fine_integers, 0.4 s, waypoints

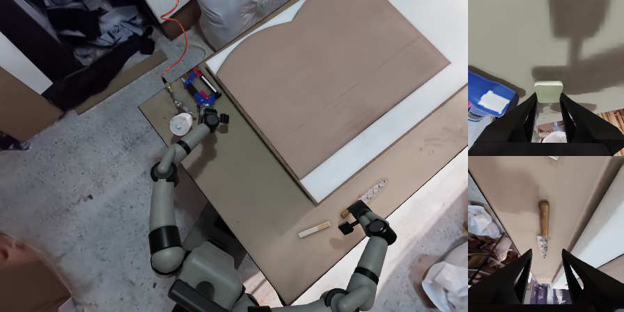R 496 -431 117, 29 -16 -94, 37 93 -5, 51. L 519 391 28, -12 26 -96, -89 -45 -1, 39. Camera 266 63 1128, 16 9 -98, 51 -86 0
49560,-43065,11713,5156,27660,-1554,5116,51906,39070,2767,-25261,15439,3575,3866

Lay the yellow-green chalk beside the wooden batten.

49578,-43064,11719,5156,27652,-1550,5194,52047,39127,4660,-25383,15296,3572,0
